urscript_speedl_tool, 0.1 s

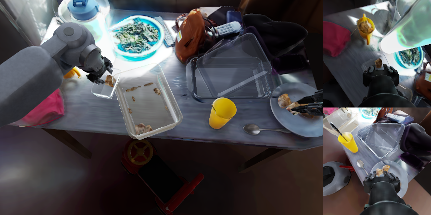R 443 616 315, -31 90 31, 65 -3 76, 32. L -210 646 455, 0 94 35, 59 -28 76, 39. Camera 697, -1 89 45, 100 1 0

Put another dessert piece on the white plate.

speedl(in_tool([0.000, 0.000, 0.000, 0.00, 0.00, 0.00]), a=5) # right
rq_move(169) # right
speedl(in_tool([0.002, 0.025, -0.086, -0.08, -0.11, 0.56]), a=5) # left
rq_move(143) # left
